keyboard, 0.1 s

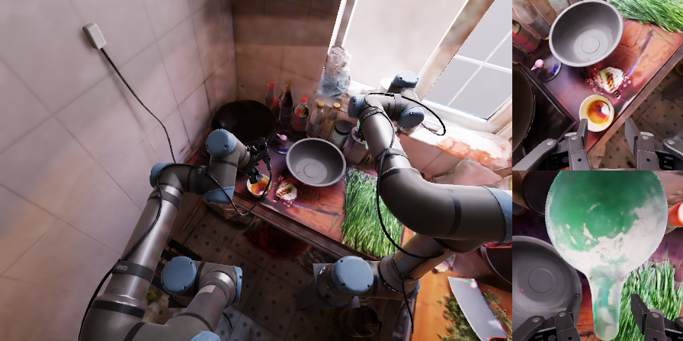R 499 833 693, 2 100 -1, 95 -2 -33, 62. L 13 782 505, 36 89 29, 26 20 -94, 49. Camera 1809, 1 84 54, 100 -1 0

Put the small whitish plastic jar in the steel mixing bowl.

R> r2 x1 L> x1
